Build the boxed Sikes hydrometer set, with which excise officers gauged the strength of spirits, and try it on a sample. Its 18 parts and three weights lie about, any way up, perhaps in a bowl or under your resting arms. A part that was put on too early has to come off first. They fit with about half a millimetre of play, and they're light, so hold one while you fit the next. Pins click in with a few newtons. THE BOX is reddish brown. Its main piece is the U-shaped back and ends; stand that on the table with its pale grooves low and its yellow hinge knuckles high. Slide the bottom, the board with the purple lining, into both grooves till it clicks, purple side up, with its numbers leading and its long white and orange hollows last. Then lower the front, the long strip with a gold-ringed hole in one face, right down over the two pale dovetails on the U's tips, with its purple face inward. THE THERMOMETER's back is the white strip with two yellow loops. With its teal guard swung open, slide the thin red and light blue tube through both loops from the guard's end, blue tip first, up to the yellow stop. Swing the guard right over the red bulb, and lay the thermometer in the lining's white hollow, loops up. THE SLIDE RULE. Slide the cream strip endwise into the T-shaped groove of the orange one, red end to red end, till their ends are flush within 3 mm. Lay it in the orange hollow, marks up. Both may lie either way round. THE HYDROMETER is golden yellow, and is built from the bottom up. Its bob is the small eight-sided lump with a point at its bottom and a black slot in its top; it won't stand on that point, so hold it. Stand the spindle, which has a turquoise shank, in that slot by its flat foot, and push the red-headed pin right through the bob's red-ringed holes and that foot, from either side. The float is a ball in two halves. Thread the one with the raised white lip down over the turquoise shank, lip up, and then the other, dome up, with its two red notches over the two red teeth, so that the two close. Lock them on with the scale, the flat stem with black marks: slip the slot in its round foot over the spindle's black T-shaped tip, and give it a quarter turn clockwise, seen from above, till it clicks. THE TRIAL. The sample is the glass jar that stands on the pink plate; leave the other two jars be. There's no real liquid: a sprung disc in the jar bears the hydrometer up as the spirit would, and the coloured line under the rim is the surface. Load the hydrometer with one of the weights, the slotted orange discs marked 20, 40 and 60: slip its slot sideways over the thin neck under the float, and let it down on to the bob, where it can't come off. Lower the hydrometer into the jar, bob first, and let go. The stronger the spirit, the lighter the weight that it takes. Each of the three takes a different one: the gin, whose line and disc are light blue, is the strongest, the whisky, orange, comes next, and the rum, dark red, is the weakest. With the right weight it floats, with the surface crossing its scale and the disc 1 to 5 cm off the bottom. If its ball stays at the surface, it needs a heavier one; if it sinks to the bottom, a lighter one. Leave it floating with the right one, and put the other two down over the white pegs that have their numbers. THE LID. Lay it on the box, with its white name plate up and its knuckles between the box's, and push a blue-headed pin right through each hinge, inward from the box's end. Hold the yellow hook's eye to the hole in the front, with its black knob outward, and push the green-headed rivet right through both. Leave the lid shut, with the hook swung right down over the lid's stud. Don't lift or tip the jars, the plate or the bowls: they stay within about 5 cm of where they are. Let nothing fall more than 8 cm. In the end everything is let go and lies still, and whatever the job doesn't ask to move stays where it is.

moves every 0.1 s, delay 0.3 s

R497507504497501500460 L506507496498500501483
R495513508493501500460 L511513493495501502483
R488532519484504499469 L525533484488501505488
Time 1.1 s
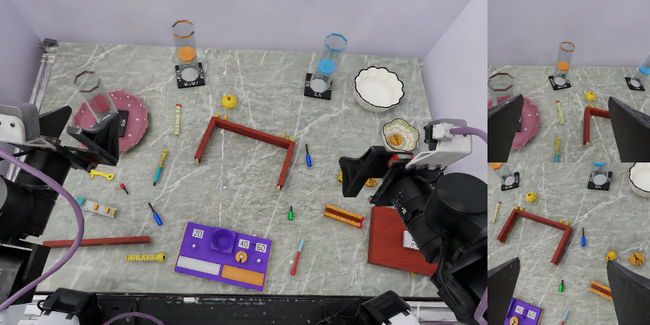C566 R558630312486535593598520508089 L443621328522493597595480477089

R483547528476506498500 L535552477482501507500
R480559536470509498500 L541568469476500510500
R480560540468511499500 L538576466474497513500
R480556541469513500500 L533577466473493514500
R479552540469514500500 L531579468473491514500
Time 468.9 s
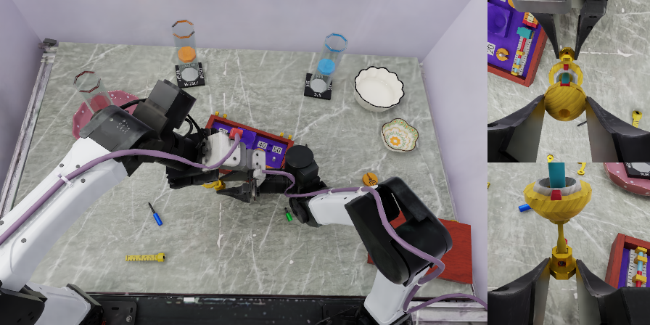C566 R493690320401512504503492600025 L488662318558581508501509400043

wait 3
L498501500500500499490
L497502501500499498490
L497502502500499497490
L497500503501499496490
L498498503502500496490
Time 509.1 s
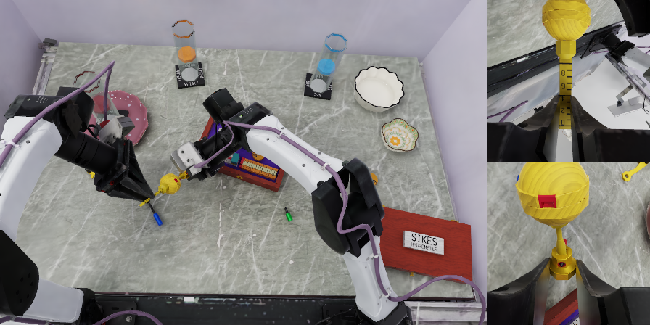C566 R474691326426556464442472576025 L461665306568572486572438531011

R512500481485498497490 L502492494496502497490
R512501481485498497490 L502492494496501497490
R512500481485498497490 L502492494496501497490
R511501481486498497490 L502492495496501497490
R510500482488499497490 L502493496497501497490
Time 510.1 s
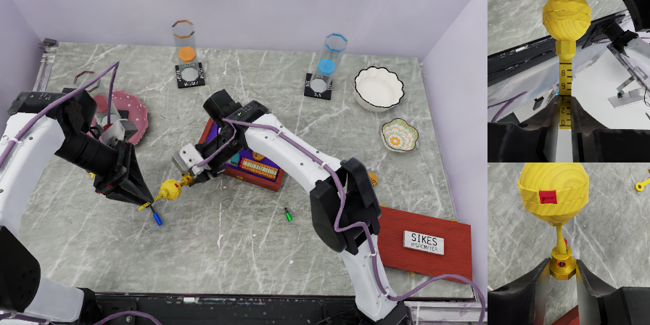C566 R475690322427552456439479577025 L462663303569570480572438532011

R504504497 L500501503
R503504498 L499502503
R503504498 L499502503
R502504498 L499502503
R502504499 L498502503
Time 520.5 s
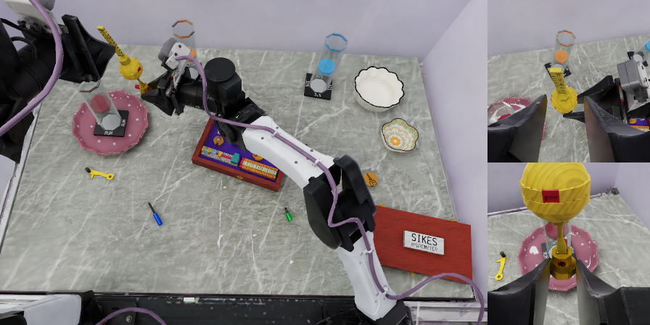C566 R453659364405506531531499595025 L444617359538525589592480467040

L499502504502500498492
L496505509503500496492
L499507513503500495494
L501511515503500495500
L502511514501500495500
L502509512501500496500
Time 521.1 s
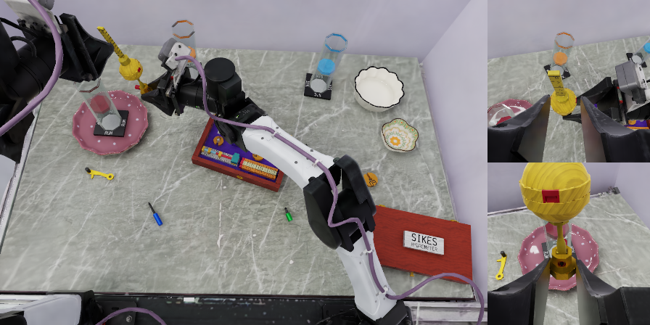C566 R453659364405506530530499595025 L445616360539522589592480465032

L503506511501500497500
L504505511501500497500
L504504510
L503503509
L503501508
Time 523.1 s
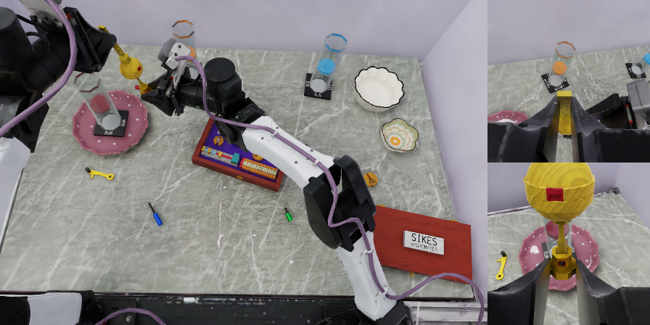C566 R453659364405506530530499595025 L446620367538520590591477466011

R500500500500500500522
R500500500500500500519
hold
hold
hold
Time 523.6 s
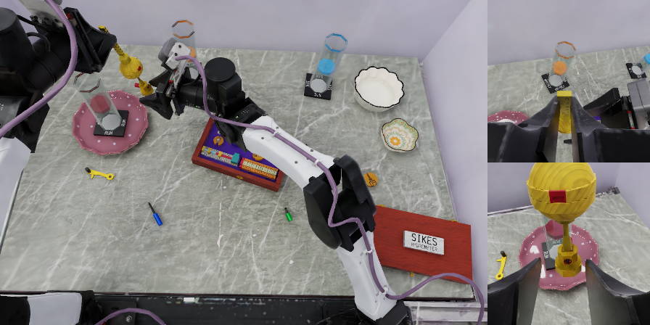C566 R453659364405506530530499595046 L446621367538520590591477466011

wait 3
R509500499
R519499498
R537501492499502499500
R552502489499503498500
R569510488497508495500
R578516488496511493500
R582525486494513490500
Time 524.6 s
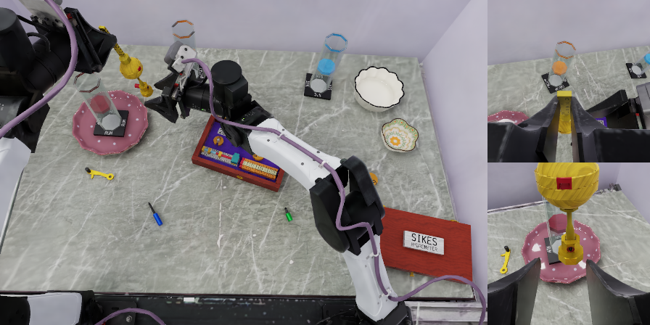C566 R461659361405508531531501595046 L446621367538520590591477466011

R583532486493515488500
R583537487491516487518
R585544487489517485518
R588548487487517484513
R590551485486518484500
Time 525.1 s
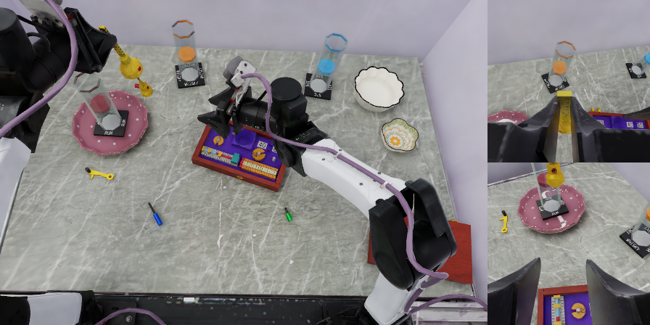C566 R492661353412516544545504589051 L446621367538520590591477466011

R590553483484517483500
R590554480483517483500
R589554479483516483500
R589556476482516484500
R589557474481516484500
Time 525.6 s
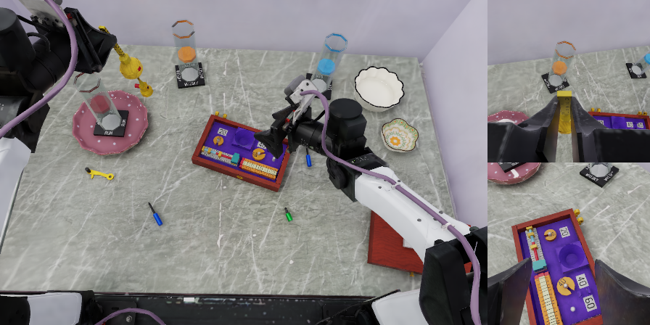C566 R526668348427532561565505576064 L446621367538520590591477466011

R588557472480515484500
R587557470480514485500
R586556468479514485500
R580555466479513487500
R574552466480511488500
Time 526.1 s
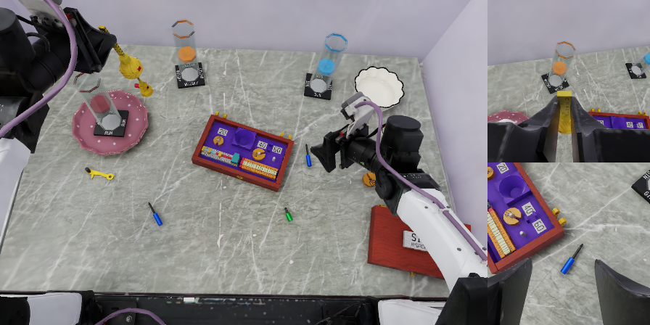C566 R561678343450549571582502557064 L446620367538520590591477466011

R556546469482508491500
R541542472483505493500
R523538477485502496500
R513533481486500498500
R506528484488499499500
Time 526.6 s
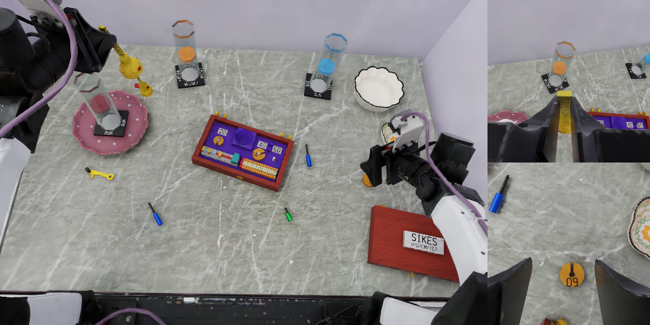C566 R590686336471562573592496539064 L446620367538520590591477466011

R503525486489500500500
R500522488490500501500
R499522489491500501500
R499521489491499501500
R499521489491499502500
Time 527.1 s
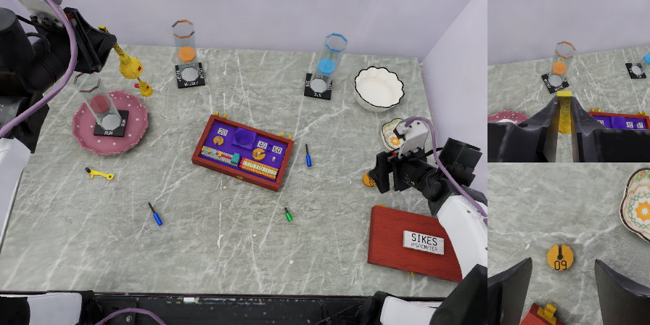C566 R593689334473566570592495540064 L446620367538520590591477466011

R499519489491500502500
R499514491494500501500
R500506495
R500502498
R500502499
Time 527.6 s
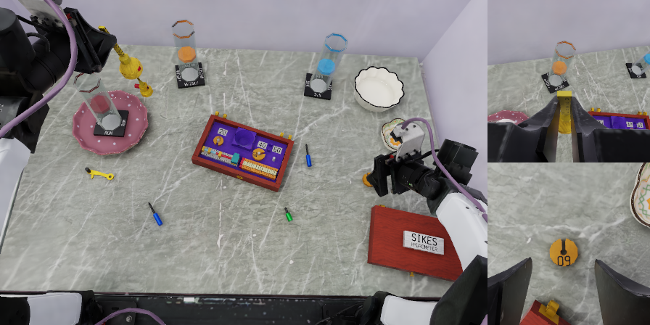C566 R593694332472570565592500540064 L446620367538520590591477466011

R499501499
hold
hold
hold
hold
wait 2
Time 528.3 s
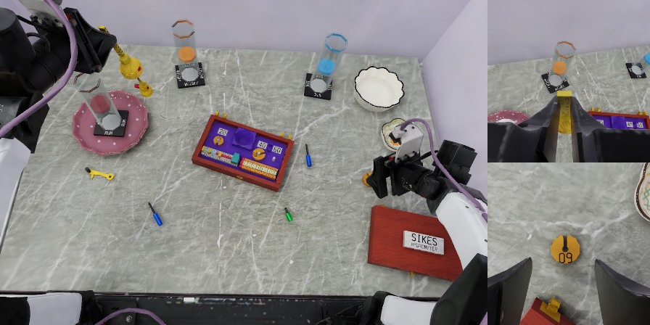C566 R593695331472571565591500540064 L446620367538520590591477466011

hold
R501501501504499502494
R501503501508499504494
R502506503513498506500
R500505508517496507500
R496502515517494506500
R493502519515493504500
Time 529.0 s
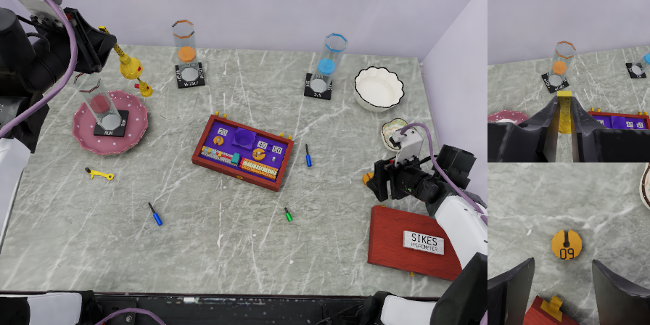C566 R593699328471570565592502538058 L446620367538520590591477466011

R492503519512494502500
R493504516509495501500
R495502513508496501500
R494501512507496501500
R493502510506496502500
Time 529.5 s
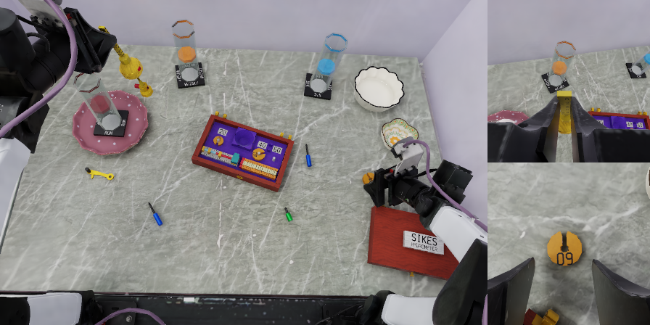C566 R594704330468562572592501540058 L446620367538520590591477466011

R492503509505496502500
R492502509504496502500
R491502509504496502500
R492500507503497502500
R492500505502497502500
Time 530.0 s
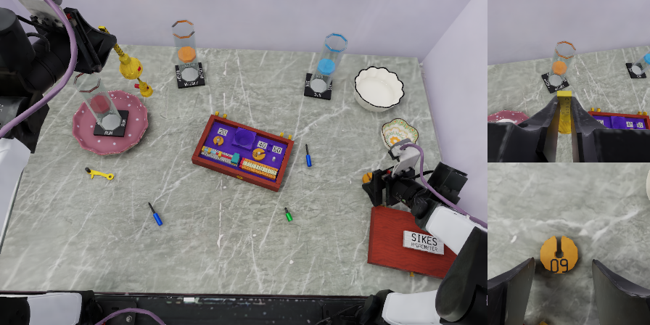C566 R594706332468560573591499541058 L446620367538520590591477466011

R493500503501498502500
R493500502501498502500
R493500502501498502500
R493500502501498502500
R494500502
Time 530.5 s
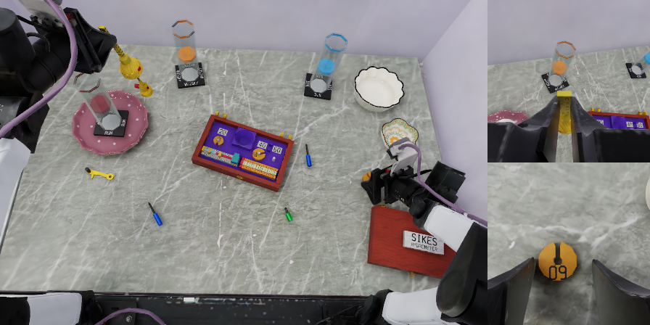C566 R594706333468559574591498542058 L446620367538520590591477466011

R495500501
R497501500
R498500499
hold
hold
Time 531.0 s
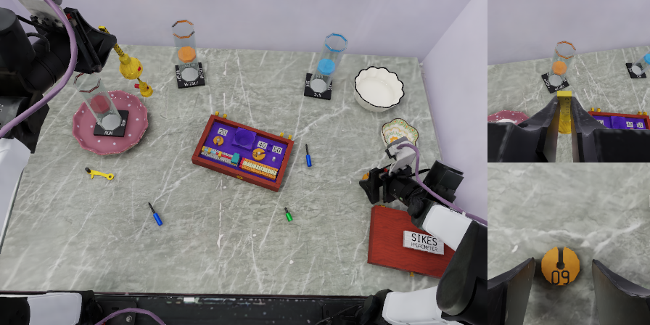C566 R592706334466558574590498543058 L446620367538520590591477466011

hold
R500500500500500500465
R500500500500500500465
R501500500500500500475
R501500500500500500486
